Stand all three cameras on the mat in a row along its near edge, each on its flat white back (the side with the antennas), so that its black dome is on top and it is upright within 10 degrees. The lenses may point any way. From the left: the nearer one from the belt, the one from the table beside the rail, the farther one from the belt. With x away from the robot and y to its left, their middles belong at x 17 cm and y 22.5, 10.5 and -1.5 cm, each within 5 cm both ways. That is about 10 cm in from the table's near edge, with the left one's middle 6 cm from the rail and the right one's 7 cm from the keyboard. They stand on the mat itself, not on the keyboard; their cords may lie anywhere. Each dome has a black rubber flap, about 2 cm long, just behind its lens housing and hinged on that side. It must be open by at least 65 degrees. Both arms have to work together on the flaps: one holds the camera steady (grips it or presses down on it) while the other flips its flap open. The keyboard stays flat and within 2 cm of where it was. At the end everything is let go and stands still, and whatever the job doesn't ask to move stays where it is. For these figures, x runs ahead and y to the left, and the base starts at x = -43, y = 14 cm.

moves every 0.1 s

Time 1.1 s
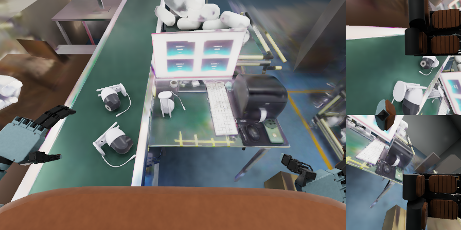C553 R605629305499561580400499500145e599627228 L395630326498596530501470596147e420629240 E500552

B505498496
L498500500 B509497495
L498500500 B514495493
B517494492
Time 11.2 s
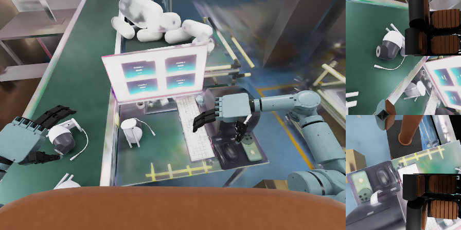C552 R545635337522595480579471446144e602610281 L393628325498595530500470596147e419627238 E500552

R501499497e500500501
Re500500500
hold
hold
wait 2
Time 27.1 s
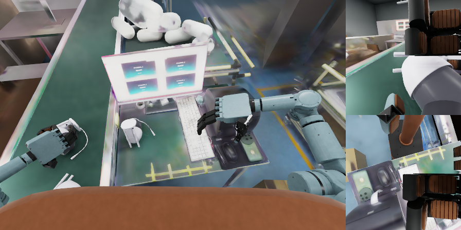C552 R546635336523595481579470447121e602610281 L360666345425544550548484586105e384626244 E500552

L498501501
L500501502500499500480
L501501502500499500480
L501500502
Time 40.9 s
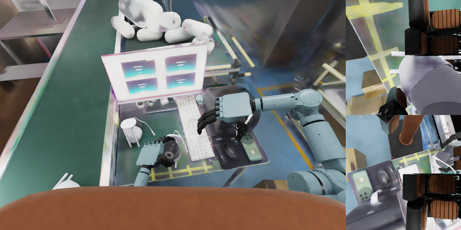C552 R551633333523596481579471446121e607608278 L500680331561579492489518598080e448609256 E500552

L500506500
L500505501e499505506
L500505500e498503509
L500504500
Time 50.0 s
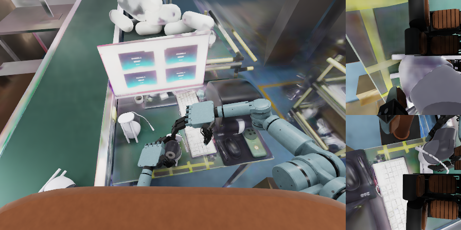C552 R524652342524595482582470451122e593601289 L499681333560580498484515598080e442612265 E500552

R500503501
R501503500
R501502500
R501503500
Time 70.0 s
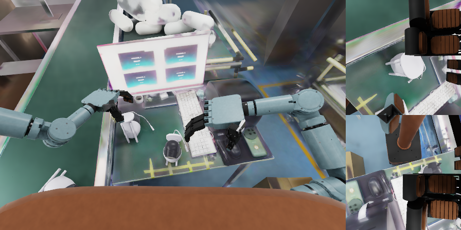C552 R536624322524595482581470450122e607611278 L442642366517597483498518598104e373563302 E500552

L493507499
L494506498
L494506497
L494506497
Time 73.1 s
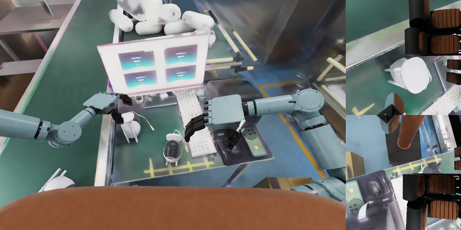C552 R536624322524595482581470450122e607611278 L439651369516597482496519598104e376568302 E500552

L502510501e510504503
L502511501e511504504
L502509501500500502500
L502508500
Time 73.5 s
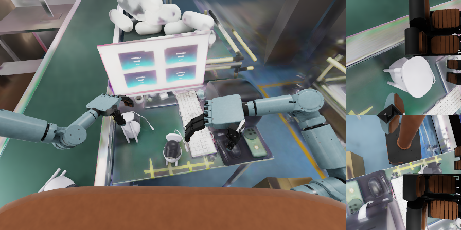C552 R536624322524595482581470450122e607611278 L440654370515597481496519598104e379570303 E500552

L502508499
L501508499
L501507499
L501506499
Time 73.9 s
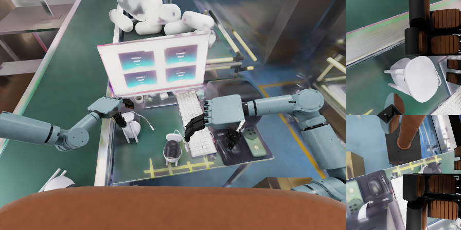C552 R536624322524595482581470450122e607611278 L440657369514597481496520598104e380572303 E500552

L501505499
L500504499
L500504499
L500503500
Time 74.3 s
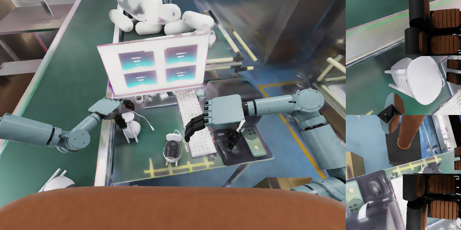C552 R536624322524595482581470450122e607611278 L441659369514597481496520598104e381573303 E500552

L501503500
L501503499
L500504499
L500503500e506500502
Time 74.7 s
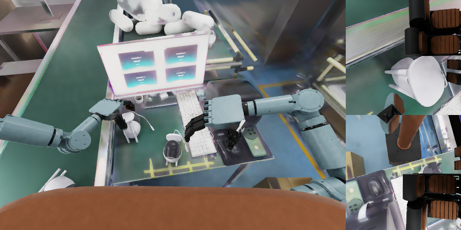C552 R536624322524595482581470450122e607611278 L441660368515597481496520598104e382574303 E500552

L500502500e506499502
L501501501501500500478
L501502501501500500479
L501502502
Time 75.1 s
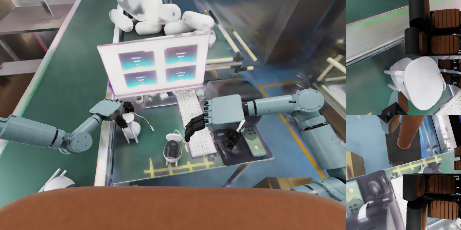C552 R536624322524595482581470450122e607611278 L441661369515597482495519598080e383575303 E500552

L501501502
L500501501
L500501501499500500479
L501501502500500500479
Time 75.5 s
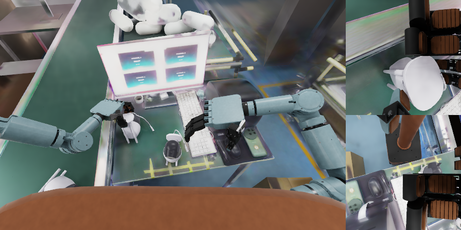C552 R536624322524595482581470450122e607611278 L441661369515597482496519598069e384575303 E500552

L501502502
L501501503
hold
L500501500500500500460
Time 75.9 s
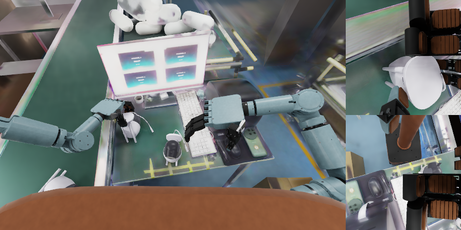C552 R536624322524595482581470450122e607611278 L442661370515597482496519598066e384575303 E500552

L500501500500500500460
L500500500500500500460
L500500500500500500460
L500501500500500500460
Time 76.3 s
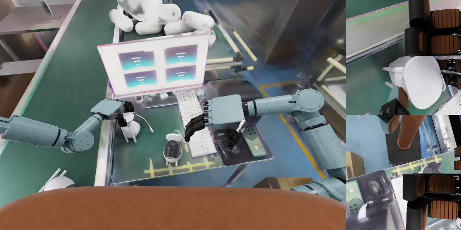C552 R536624322524595482581470450122e607611278 L442661370515597482495519598066e384575303 E500552

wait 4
L502497499
L503493499
L507494496499502499490
L510496494499504500490
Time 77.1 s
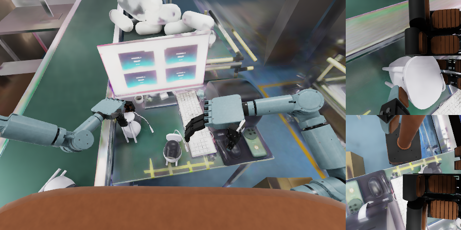C552 R536624322524595482581470450122e607611278 L443660369514597481497519598066e384574304 E500552

L508498493500508500490
L506499493500512500490
L503501493499513501490
L502500493499514501490
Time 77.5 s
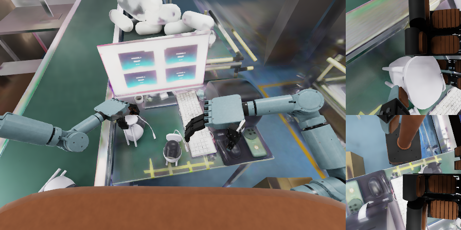C552 R536624322524595482581470450122e607611278 L447659365511597477516521597066e382572303 E500552

L502500494500514501490
L501501494500512501490
L500501496500508500490
L501501497500507500490
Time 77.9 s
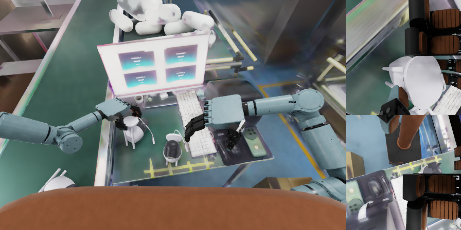C552 R536624322524595482581470450122e607611278 L448659363507597476531521593065e380572303 E500552

L502500496499509501490
L501500496499509501490
L501500496500508500490
L501501496500508500490
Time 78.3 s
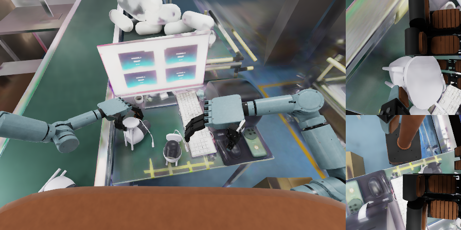C552 R536624322524595482581470450122e607611278 L449659361504596474543522588065e380572303 E500552

L501501497500507501490
L501501498500506501490
L501500498500504500490
L501501498500503500490
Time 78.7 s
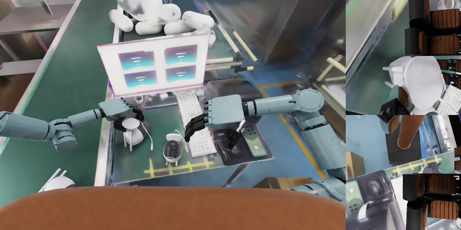C552 R536624322524595482581470450122e607611278 L449659360501596473549523584065e382573303 E500552

L501501498500504500490
L501501498500504500490
L501501498500504500490
L501501498500504500490
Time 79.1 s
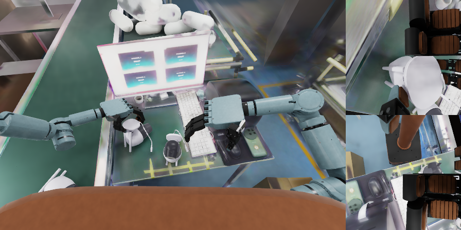C552 R536624322524595482581470450122e607611278 L450659359500596473554523581065e383574303 E500552

L501501499500503500490e499504499
L500502499
L500502500
L500502500
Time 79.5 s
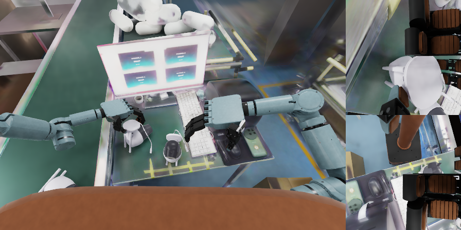C552 R536624322524595482581470450122e607611278 L450660359499596473556523580065e383575303 E500552

L500502500500501500490
L500502500
L501503500
L501502499
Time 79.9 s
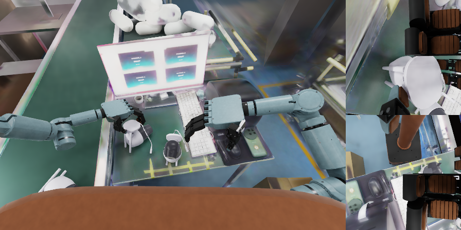C552 R536624322524595482581470450122e607611278 L450661359499596473556523579065e383576303 E500552

L500501499
hold
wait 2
L500501500
L500503500
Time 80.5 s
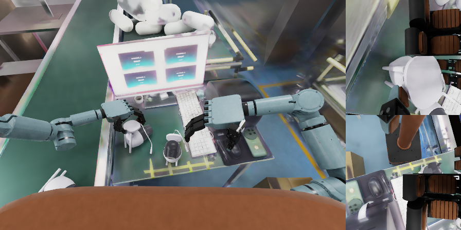C552 R536624322524595482581470450122e607611278 L450661359499596473557523579065e383576303 E500552

L499502499500500500527
L497500498500501500527
L496498498500500500540
L496497498500500501524
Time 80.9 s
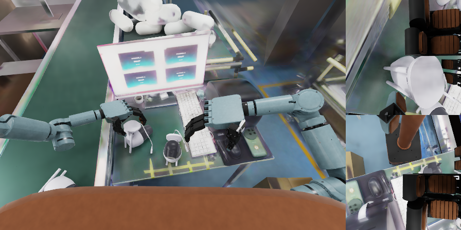C552 R536624322524595482581470450122e607611278 L449661358499596473557523579095e383576302 E500552

L498498498500500500513
hold
R496502503499503502500 L500494500
R492504506498505504500 L500488500
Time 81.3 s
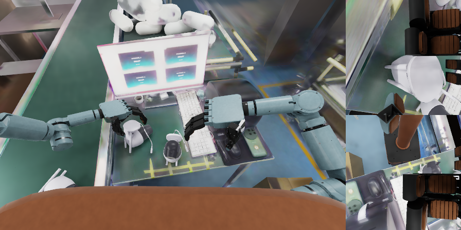C552 R535624323521596480580471447122e607612277 L448659357499596473557523579102e381574303 E500552

R492506506498506504500 L499486501
R492505506498506504500 L500486501
R492505505498505504500 L500487501
R491505506498506504494 L499487500500499500500
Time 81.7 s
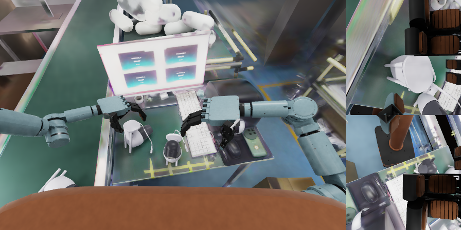C552 R532626326513596476577475441122e605614274 L448653357499596473557523579102e378569303 E500552

R490506507498507505494 L498488499501497501500
R490506507498507505500 L497488499501496501500
R490506507497507505500 L498487499500496500500e484492494
R493504504498504503500 L499491500e487499494
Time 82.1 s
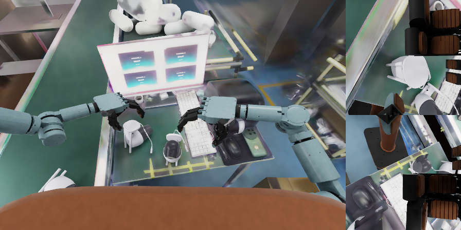C552 R528628329504596472572478434117e602617270 L447648357499597474552522582102e373564301 E500552

R493504504499504503500 L498493499500496499509
R491505507498506504500 L496494498501493500508
R490506507497507505500 L496493496501492500500
R490505507498507505500 L496492496501493500500
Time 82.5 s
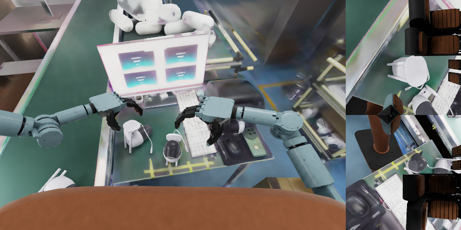C552 R525630332497595470568480429117e599618268 L446646356500597476545521587109e369562300 E500552

R493504504499504503500 L498494498500495500500
R493504504498504504495 L498495499501494500507
R491505507498506505495 L496494498502493501507
R489506507497507505500 L496494496501492500500
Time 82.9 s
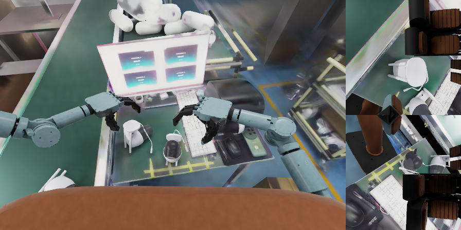C552 R521632335487594468562482424112e595620264 L444643355502598478535520592115e367559299 E500552

R489505506497507505500 L496493497501491500500e492499495
R493503503499504503500 L497496498500494500500e492502495
R494503504499503503500 L498496498500495499508
R492505506498505504500 L497496498501494501508
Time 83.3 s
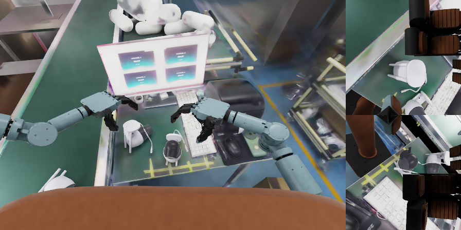C552 R518634338480592467557484420112e591621261 L443641355503598480526519595120e365559297 E500552

R491505505497506504500 L497496497501493501500
R492504504498505504500 L497495498501494500500
R493503504499504503500 L497496498501495500500e495504497
R494503504498503503500 L498497498501495500500e495505497
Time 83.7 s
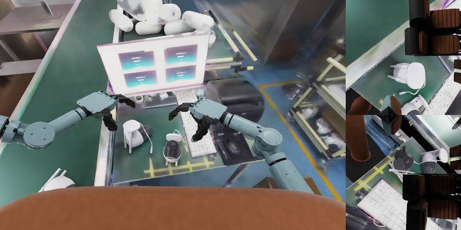C552 R515635339473590467552484416112e588621259 L441639354503598483518517597121e364558297 E500552

R496504503499502502496 L499499498
R497505502499502501500
R498505501499502501500
R498505501
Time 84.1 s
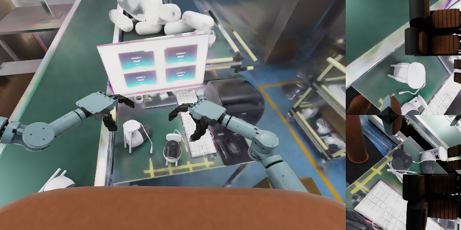C552 R514637341471589466550484415108e586621258 L441639354504598482515517597122e364559297 E500552

R498505501500501501500
R498504501
R498503501499501501500e503501499
R499503501e504501499
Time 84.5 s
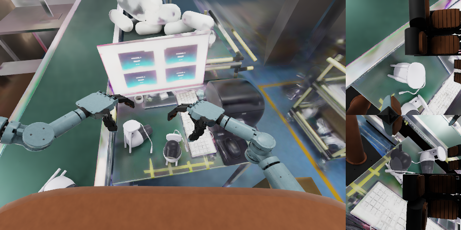C552 R512638341468589466549485414108e585621257 L441639354504598482515517597122e364559297 E500552

R499504500500501501500
R499503500
R498503500
R499502501
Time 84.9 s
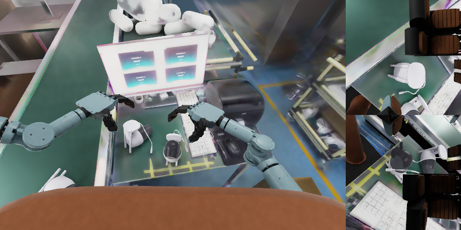C552 R513640341468589467548485414108e585622257 L441639354504598482515517597122e364559297 E500552

R499502501499501501500
R499502501
R499502500e505501500
R499502500e505501500
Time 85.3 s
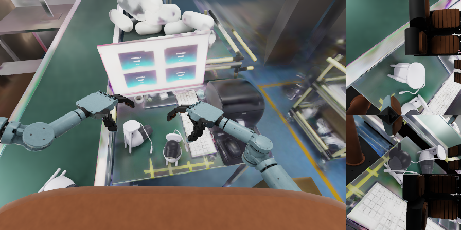C552 R511640342466588466548485413108e585622257 L441639354504598482515517597122e364559297 E500552

R500504500
R499503501500501501500
R499502501
R499502500
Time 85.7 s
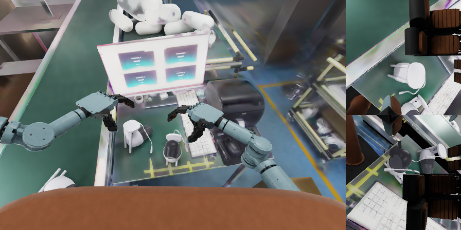C552 R512642342466588467547485413108e585622257 L441639354504598482515517597122e364559297 E500552

hold
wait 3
B502502506
B505504511
B508506516
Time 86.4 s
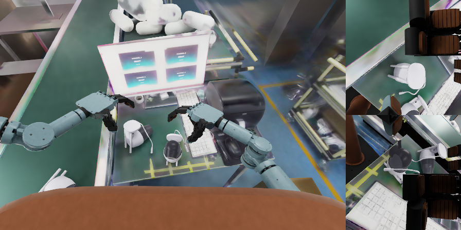C552 R511642342466588467547485413108e584622257 L440639354504598482515517597122e363559296 E500552

B510507519
B510508520
B510508521
B510508521
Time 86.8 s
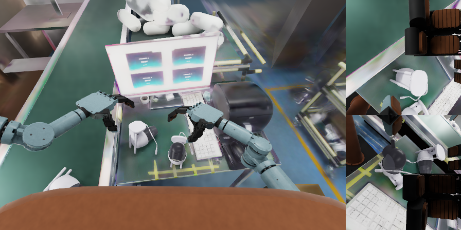C552 R510643341465588467546485412108e582622254 L440639353504598482517517597122e362559297 E500552

B511508521
B511507521
B511507521
B510507521
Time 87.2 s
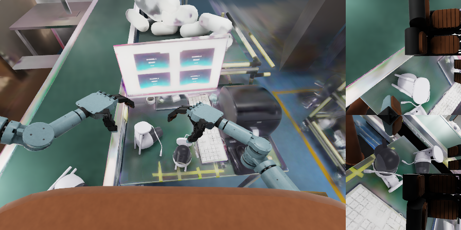C551 R510643344466588467547485413108e583622258 L439639355504598482515517597122e362559298 E500552

B510508520
B510508521
B510508521
B511508521
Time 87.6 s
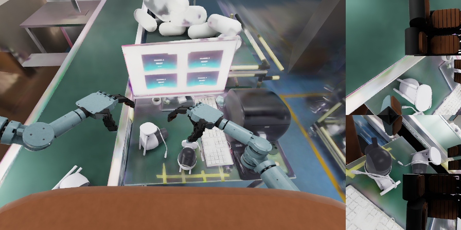C552 R511643342465588467547485413108e583622256 L440640354504598482516517597122e362560297 E500552

B511508521
B511507521
B510507521
B510507521
